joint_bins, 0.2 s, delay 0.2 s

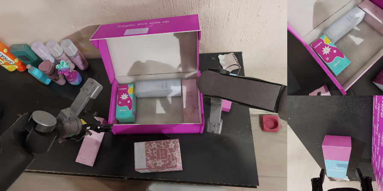R joints 108 21 -130 -88 -12 -7 59, 522 -141 73, 38 -20 -90, 25 96 -11, 69. L joints -84 90 88 -126 -83 61 -1, 380 281 142, 40 -21 -89, -59 -80 -8, 68. Camera 158 -18 838, 40 20 -89, 7 -98 -19

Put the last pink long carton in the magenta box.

128 128 128 128 128 128 128 255 134 145 139 124 109 116 152 249
